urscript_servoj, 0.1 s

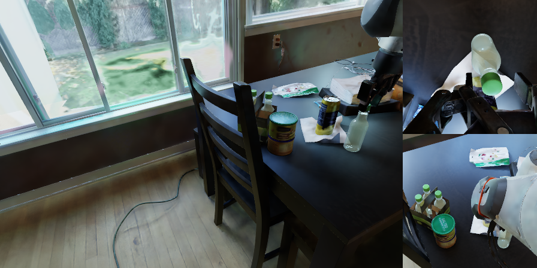R joints -17 6 -17 -138 11 150 -45, 435 -293 165, 13 -1 -99, -3 100 -1, 55. Camera 98 393 491, 78 -33 -54, -43 -90 -9
servoj([-0.3052, 0.0966, -0.3003, -2.4073, 0.1906, 2.6170, -0.7866])
rq_move(95)

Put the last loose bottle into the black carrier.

servoj([-0.3102, 0.1273, -0.2910, -2.3856, 0.2328, 2.6225, -0.8242])
rq_move(96)
